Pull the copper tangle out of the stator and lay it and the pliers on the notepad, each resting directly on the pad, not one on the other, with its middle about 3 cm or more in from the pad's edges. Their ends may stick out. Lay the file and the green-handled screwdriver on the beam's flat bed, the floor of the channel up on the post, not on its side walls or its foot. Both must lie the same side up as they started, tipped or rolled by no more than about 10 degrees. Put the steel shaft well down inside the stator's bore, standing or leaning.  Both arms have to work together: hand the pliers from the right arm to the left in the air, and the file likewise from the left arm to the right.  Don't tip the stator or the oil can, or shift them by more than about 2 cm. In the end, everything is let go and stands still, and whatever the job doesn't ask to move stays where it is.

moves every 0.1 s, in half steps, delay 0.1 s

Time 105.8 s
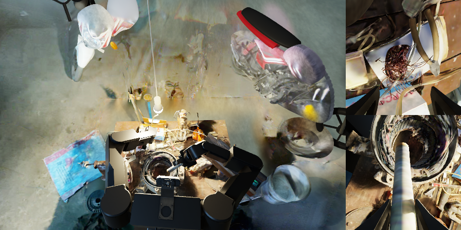C557 R502790351469595500453485587029e594747341 L440839409459591503410459517061e419747367

R449494523503494488490
R455494521501496490490
R459500517499496488490e441448542
R449496519501496490490e431432547
R459486521503496492490
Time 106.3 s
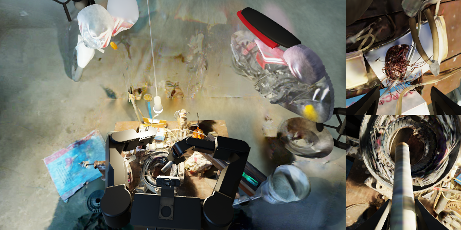C557 R492792355481598499448491585029e579738353 L440839409459591503410459516061e419747367

R469492516500498494490
R479496509e467458516
R478490507502498500490e469446514
R485484513506498496490
R477486510
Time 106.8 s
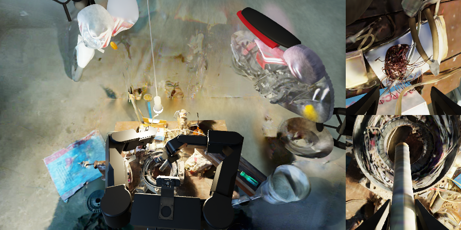C557 R489793357488599499446494584029e569728358 L440839409459591503410459516061e419747367

R474490504498498500490
R478490505500498500490e469464510
R478488507502498500490e468458508
R489484509
R488486505
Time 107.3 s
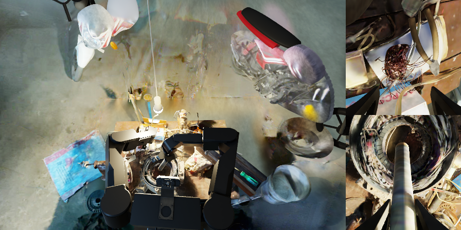C557 R485793358491600498445496583029e563723360 L440839409459591503410459516061e419747367

R492488501
R490488499
R490488499
R490488499
R492488501
R492488501
R494490500
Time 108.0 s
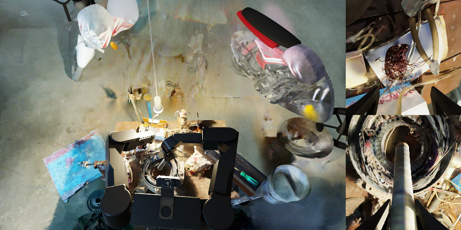C557 R485793358490599498445496584029e563722360 L440839409459591503410459516061e419747367

R496494500
hold
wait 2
R500512500
R498524500500498498490
R498552498500498494490
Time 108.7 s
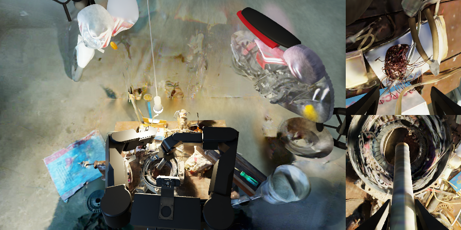C557 R483793359489599499445494583029e561724361 L440839409459591503410459516061e419747367

R498576498499498490490
R503594492497496488490e466548508
R504596494497496488490e466548506
R506570496499498490490
R504570498499498490490
